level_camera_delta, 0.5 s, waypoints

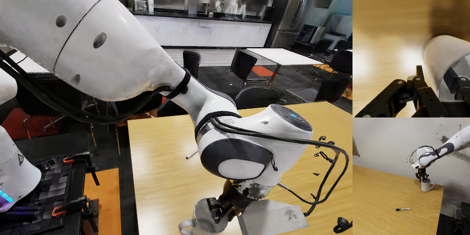R 172 483 221, -7 100 -1, -98 -7 -21, 35. Camera 578, 5 58 81, 100 -9 0

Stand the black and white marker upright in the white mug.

R503418579490531496499
